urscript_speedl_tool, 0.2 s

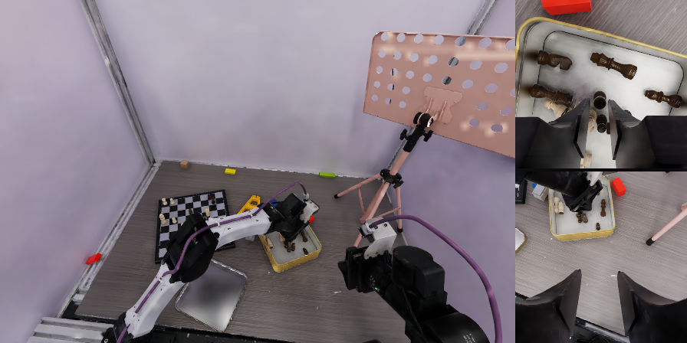R 242 561 251, -22 52 82, 97 0 25, 45. L 152 785 458, 51 78 36, 59 -1 -81, 23. Camera 828, 2 71 71, 100 -3 0

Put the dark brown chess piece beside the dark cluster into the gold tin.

speedl(in_tool([0.000, 0.000, 0.000, 0.00, 0.00, 0.00]), a=5) # right
rq_move(121) # right
speedl(in_tool([0.014, -0.003, -0.012, -0.01, 0.03, -0.01]), a=5) # left
rq_move(188) # left
